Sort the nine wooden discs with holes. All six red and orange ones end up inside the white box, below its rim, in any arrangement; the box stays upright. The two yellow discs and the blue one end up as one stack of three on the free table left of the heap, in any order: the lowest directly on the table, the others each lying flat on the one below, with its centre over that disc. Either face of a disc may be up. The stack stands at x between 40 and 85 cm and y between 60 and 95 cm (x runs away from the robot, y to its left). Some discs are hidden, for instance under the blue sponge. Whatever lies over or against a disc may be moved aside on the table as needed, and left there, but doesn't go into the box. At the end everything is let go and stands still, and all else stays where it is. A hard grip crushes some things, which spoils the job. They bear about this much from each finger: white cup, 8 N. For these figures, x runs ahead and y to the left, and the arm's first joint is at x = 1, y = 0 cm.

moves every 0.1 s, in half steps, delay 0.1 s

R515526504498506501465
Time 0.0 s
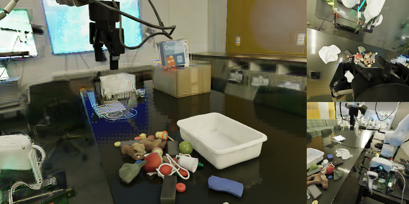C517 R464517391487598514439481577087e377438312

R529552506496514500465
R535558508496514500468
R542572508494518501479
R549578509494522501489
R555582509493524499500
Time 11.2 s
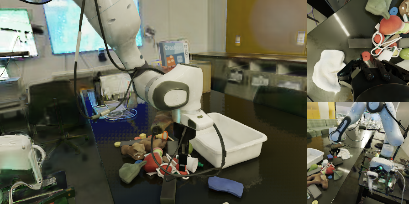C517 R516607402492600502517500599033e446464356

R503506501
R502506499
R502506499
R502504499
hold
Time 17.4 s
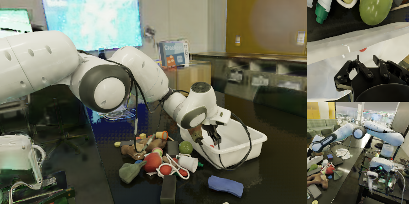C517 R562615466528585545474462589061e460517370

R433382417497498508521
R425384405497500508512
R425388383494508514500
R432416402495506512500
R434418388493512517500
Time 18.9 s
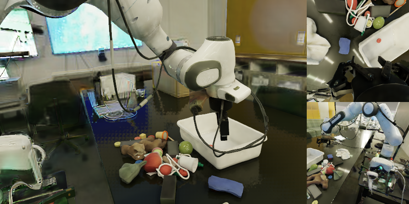C517 R556587418514597522518476595087e453472355

R488516426485530519500
R490518434486528516500
R495538440486526513500
R497558448488524512500
R499572452488522512500
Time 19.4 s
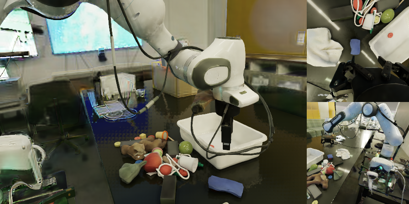C517 R556590405507599511538487592087e454472355

R500564464491518509500
R501560479495512507500
R500552491495506504500
R497548499
R497542499499502503500
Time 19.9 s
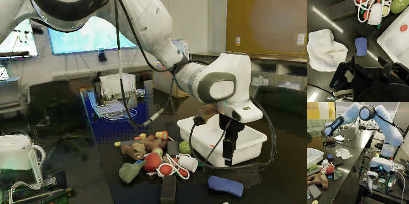C517 R557601398504600506547493588087e457478357

R498536501
R500530500501502502500
R500526500
R500524500500502500500
R500524500
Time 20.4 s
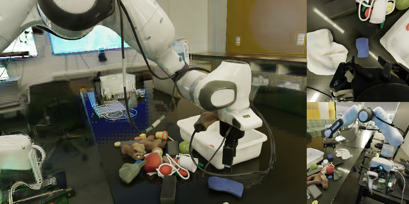C517 R557607398502600504548495588087e459482358

R500524500
R499518503
R499514503
R500508504
R500506504
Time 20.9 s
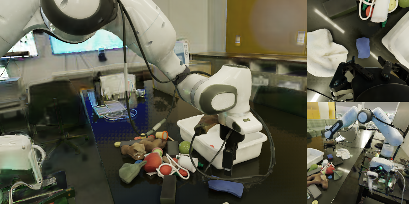C517 R557609398502600504548496587087e459484358

R499506503
R499506503
R499506503
R499504503
R496502502
R496500502
R495500503
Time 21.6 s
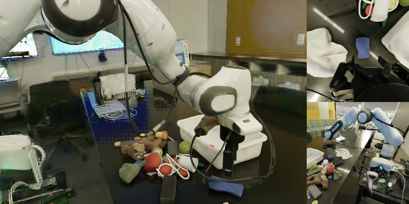C517 R557610398503600504548495587087e460484358

R494500501
R494500501
R496498500
R496496502
R496496502
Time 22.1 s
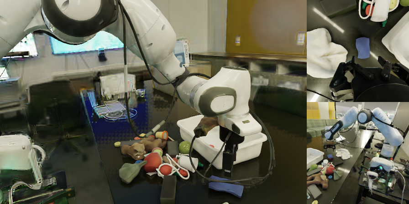C517 R557611398503600504548495587087e460484358

R498496501
R497496499
R499496498
R499496498
R504524503
R507552505
R509554505501500502500
R512570505
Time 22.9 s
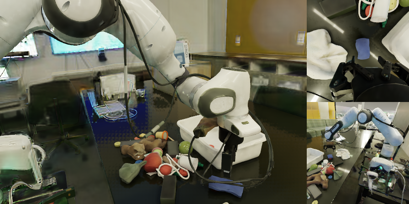C517 R556612398502600504549495587087e460485359

R519572506
R522570509
R522562509
R522554509
R521546507
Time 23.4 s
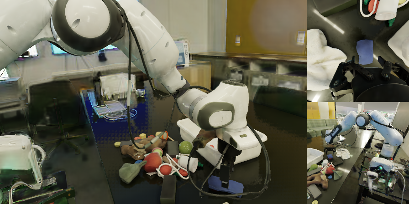C517 R555622398501600504549496587087e462491360

R520540508
R520530508
R516528506
R513528505
R510530502
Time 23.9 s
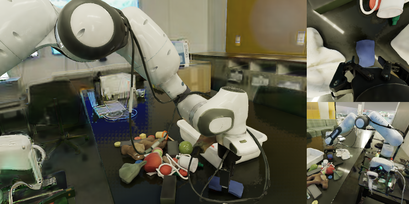C517 R555627398502600504549496587087e463495360

R508532503
R508528503
R510522502
R511518504
R511514504
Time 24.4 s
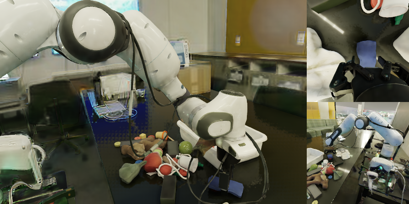C517 R555629398502600504549495587087e463496360

R511514504
R512514503
R510512502
R508508503
R505504502
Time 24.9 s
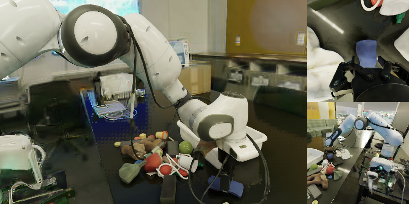C517 R556631398502600505549495587087e464498360

hold
hold
R497496499
R496496500
R495498498
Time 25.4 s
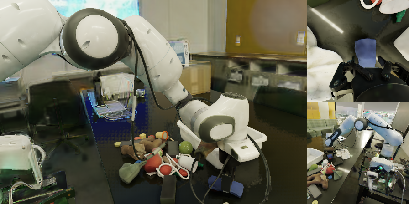C517 R557631399502600505549494587087e464499360

R495498498
R495498498
R495498498
R495498498
R495498498498500501460
R495498498498500501460
R495498498498500501460
R495498498498500501460
R495498498498500501460
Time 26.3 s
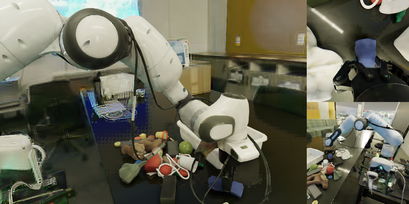C517 R557631399502600505549494587061e464499360

R495498498498500501460
R495498498498500501460
R496498497498500501460
R496496497
R498496496
R498496496
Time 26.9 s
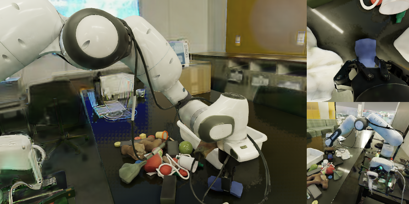C517 R557631399502600505549495587059e464499360

R500498496
R502488486
R505478478
R509454455
R512434438
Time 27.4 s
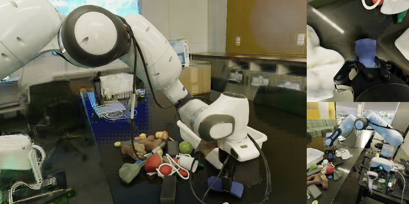C517 R557630397502600504549496587059e464497360

R509444449
R504460467
R497480486
R496496500
R497502504
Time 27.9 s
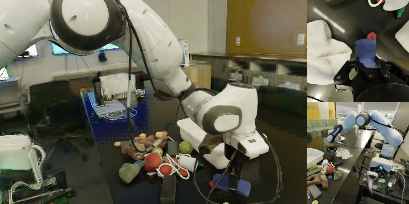C517 R558622389502600503550496587059e463490357

R501502506
R504500507
R504500505
R505500502
R507500501
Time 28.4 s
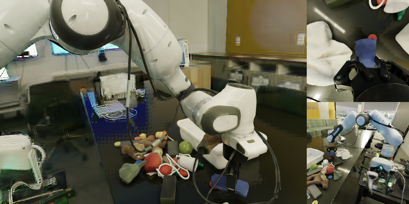C517 R557622390501600504549496587059e463490357

R509498500
R507498501
R507500501
R505500502
R504502503
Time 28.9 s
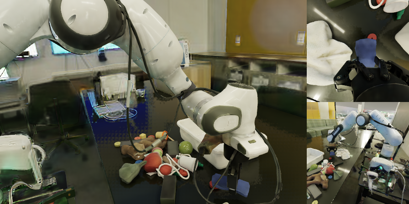C517 R558622390502600504549495587059e463490356

hold
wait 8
R523516489
R541528480
R554536474
R542534477
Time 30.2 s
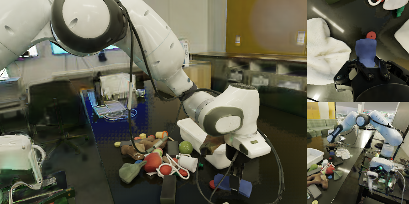C517 R560623389503600505549494587058e464492356

R537532480
R531526485
R528522489
R524520490
R522518489
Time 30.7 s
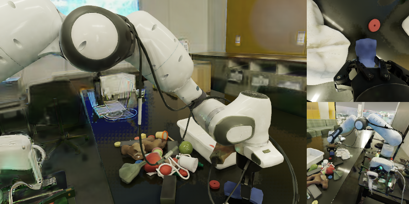C517 R567627385504600505549494587058e467500354

R518516491
R516516492
R515514490
R514514491
R510510493500498504529
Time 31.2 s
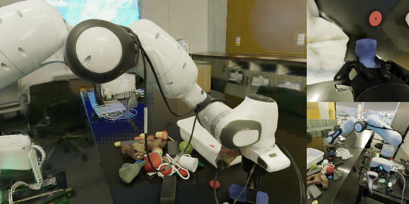C517 R571629384504600505549493587058e469505353

R505508496500498504529
R501506497498498505529
R497504499498498505521
R496504500498498505511
R495504498
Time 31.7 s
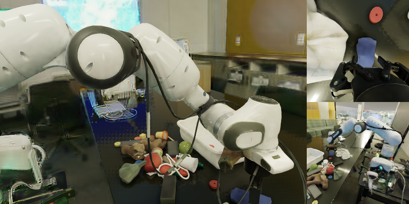C517 R572630384504600505549494587087e469507352

R496502497
hold
hold
hold
hold
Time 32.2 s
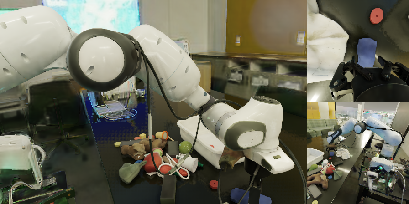C517 R572631383502600505549495587087e470508352

hold
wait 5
R491464504500494500500
R483430511499486498500
R467412523497470499500
R445406533498458501500
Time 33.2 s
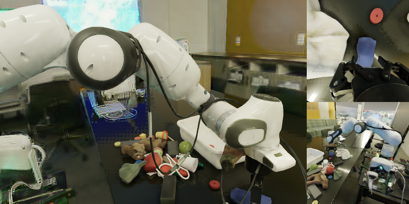C517 R573628384503600504545495589087e469506352

R426420540496450502500
R415438541495448504500
R412456538495446503500
R413466536495446503500
R417472536496444502500
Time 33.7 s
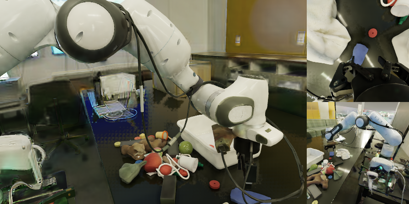C517 R565617392502600503515497599087e465494354

R424472535498446501500
R443476524499460498500
R448476521499464498465
R452476519501466497465
R454478520501468497468
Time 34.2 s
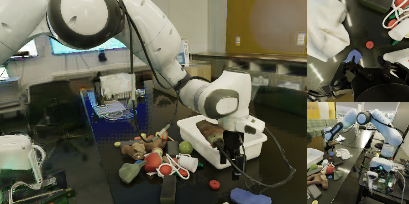C517 R555614399499600501485499599079e462488356

R461480517501476497479
R465482515501480497489
R469482513501482497500
R469484513501482497500
R470484512501482497500
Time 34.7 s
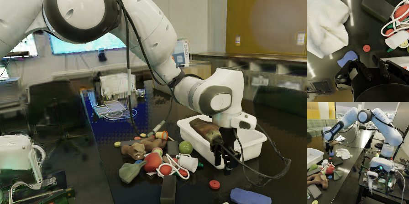C517 R551612402498600500471499596052e461485356

R470484512501482497500
R470484512500484496500
R473484509500488496500
R477486507503492496500
R480486505503496496500
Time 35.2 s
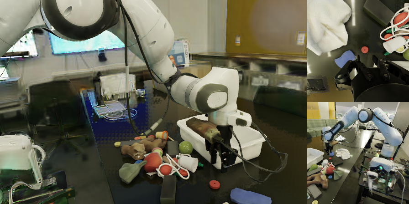C517 R548612404498600499462500593052e460484357

R485488501
R485488501
R487490502
R484492499
R483496497
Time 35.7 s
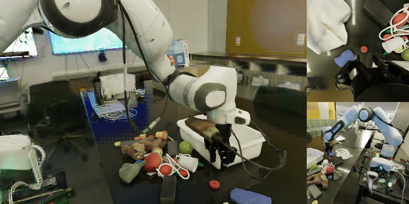C517 R548610404500600500461500592052e459482357

R486500498
R492504497
R497504499
R503504501
R504502503
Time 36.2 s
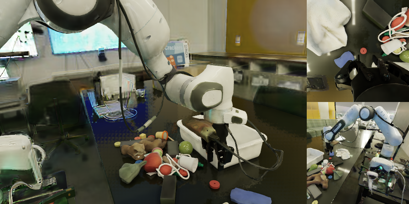C517 R546610404500600500461500592052e458480356

R505502502
R505502502
R505502502
R505502502
R505502502
R505502502
R505502502
R504502503
R503504501
R503504501
R500504500
R500504500
R500504500
hold
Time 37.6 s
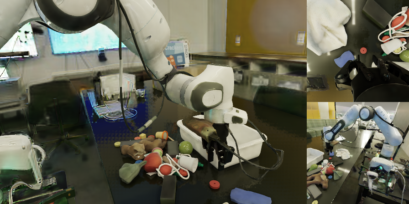C517 R546610404500600500461500592052e458480356

hold
R507528505
R513554509
R513554509
R511564508
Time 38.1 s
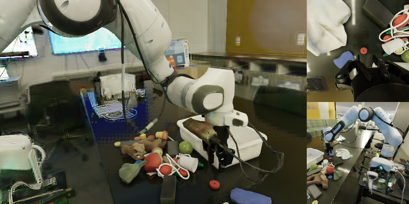C517 R547613404499600500461500592052e459483357

R510562506
R510556506
R510544506
R507536505
R507528505
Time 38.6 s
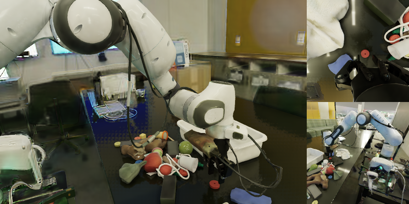C517 R547624404498600499461500592052e462491359

R504524505
R504516505
R504514503
R501514502
R497514499
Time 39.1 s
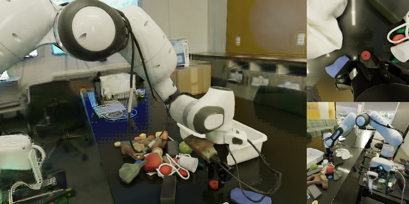C517 R547628404499600500461500592052e463494359

R495516498
R496512500
R497506499
hold
hold
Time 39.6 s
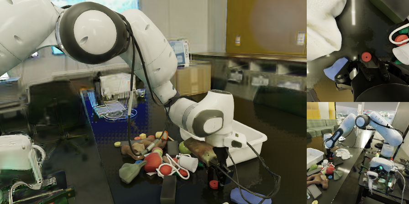C517 R547631404499600500461500592052e464495359

hold
R498498501501500497460
R496498500501500497460
R496500500500500500460
R495498498500500500461
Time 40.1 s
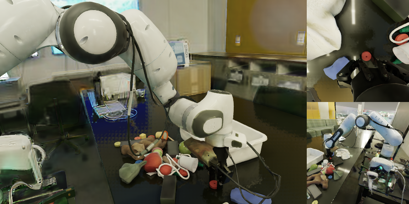C517 R547631404500600500461500592036e463495359

R495498498500500500467
R495498498500500500467
R495498498500500500467
R495498498
R495498498
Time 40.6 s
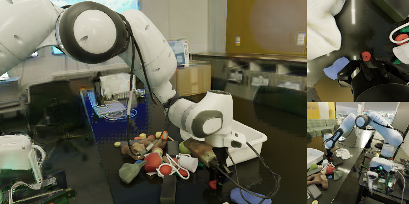C517 R547631405500600500461500592034e463495359

R495498498
R496498497
R499484498
R500470500
R503432501
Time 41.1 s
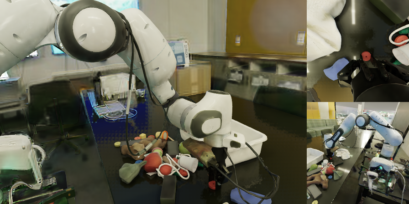C517 R546630404500600500461500592034e463493359

R503398501
R502374499
R496364495
R490400494
R488440493496498506490
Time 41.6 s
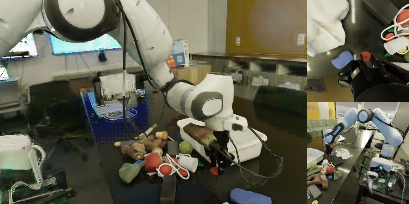C517 R548614405502600501461500592034e460484358

R487476491496498506490
R490496494
R495500494
R498498496
R502496499
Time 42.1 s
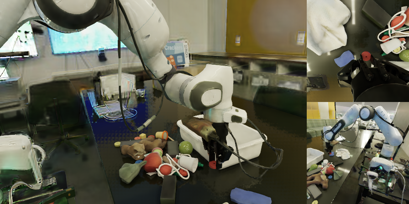C517 R546609404500600500461500592034e458479357

R504494500
R506494504
R508494503
R505498502
hold
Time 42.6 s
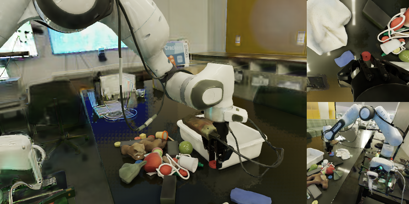C517 R546608404499600500460500592034e458479357

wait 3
R504470513503500496490
R506438526506502495490
R511430555513502489490
R511434577520502486490
R509448591523502482490
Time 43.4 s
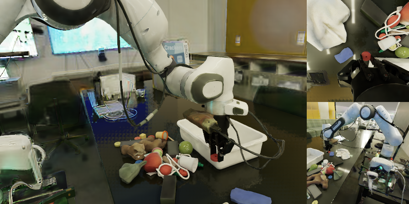C517 R548602408502600503460498592034e457478357

R507470574519502484490
R508484576521504483490
R513490581523506482490
R516490592526506481490
R513496576521506483490
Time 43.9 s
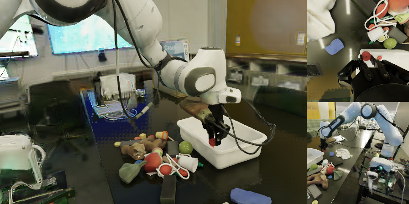C517 R551596423511598515459491591033e455476359

R516508579522506485490
R521518583523508484490
R529524595525508483490
R528522580522508485490
R533536577518508487490
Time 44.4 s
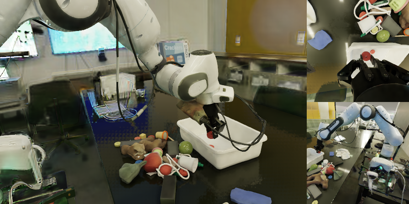C517 R552596437520595526457485589033e455480361

R538548577516508488490
R542560582517508489490
R539554570515508490490
R542564564514508491490
R543570557513508494490
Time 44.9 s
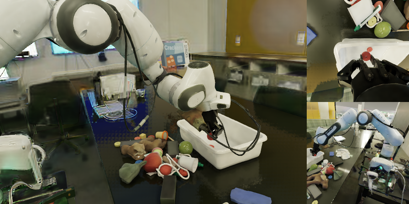C517 R555604448524592531457482588033e458491366

R546572553511508495490
R543568548511508495490
R539562543509508496490
R534552539507506496490
R529542533505506497490
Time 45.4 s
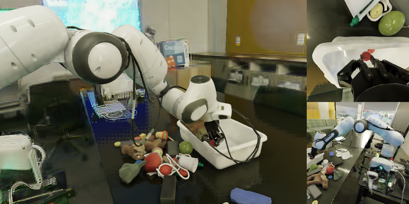C517 R560616454526591533457480588033e460506369

R525534528505506497490
R522528523504506498490
R520524519504506498490
R521522516504508498490
R520522515504508498490
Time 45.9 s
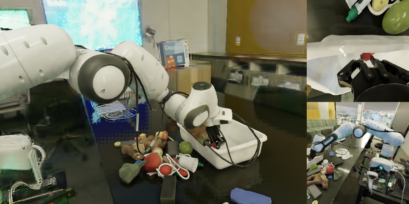C517 R562621458527590534456479588033e460517371

R518524514502508499490
R516520510502506499490
R513514509502506499519
R512508505504506498519
R511504504502506499519
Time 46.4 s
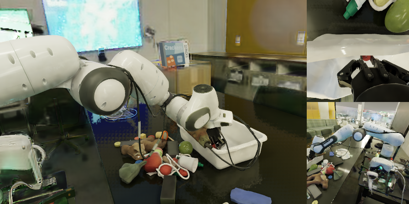C517 R563624459527590534457479588037e460523371

R510504502502506499512
R510504502502506499500
R507506501502506499500
R504506500
R502504499
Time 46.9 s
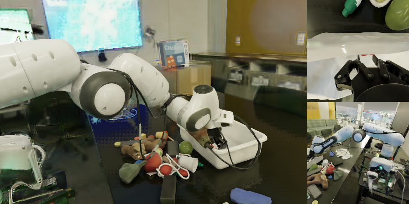C517 R564624459527590535459478588053e459525371

hold
hold
R502496499
hold
hold
